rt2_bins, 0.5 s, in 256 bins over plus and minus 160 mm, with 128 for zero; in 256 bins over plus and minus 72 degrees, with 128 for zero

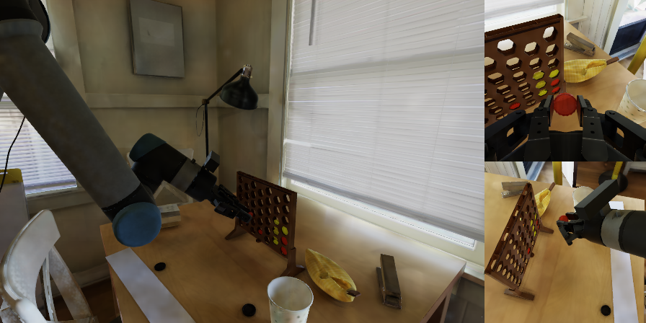R 594 -130 198, 62 -51 -60, -64 -77 0, 28. Camera 197 -523 466, 69 69 -23, 71 -70 1

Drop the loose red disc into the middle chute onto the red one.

0 172 162 175 100 91 177 255
